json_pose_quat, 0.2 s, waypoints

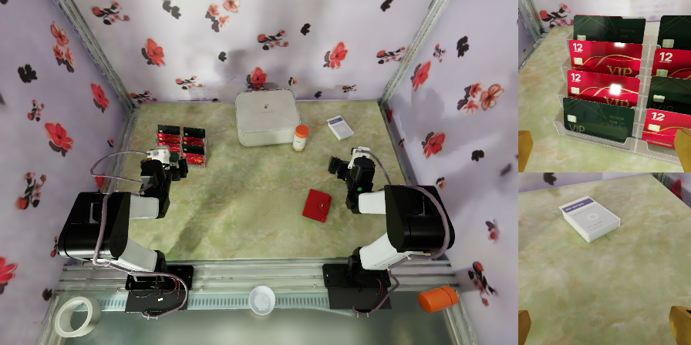R 383 -340 72, 88 -18 -44, -21 -98 -3, 93. L 386 325 91, 92 15 -36, 12 -99 -9, 93. Camera -113 -2 851, 50 -1 -86, -1 -100 0
{"right": {"position": [0.383, -0.340, 0.072], "rotation": [0.043, 0.842, -0.098, 0.529], "gripper": 0.093}, "left": {"position": [0.386, 0.325, 0.091], "rotation": [0.070, -0.825, -0.027, -0.560], "gripper": 0.093}}

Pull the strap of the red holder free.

{"right": {"position": [0.380, -0.338, 0.073], "rotation": [0.039, 0.846, -0.120, 0.518]}, "left": {"position": [0.378, 0.324, 0.101], "rotation": [0.058, -0.835, -0.020, -0.546]}}
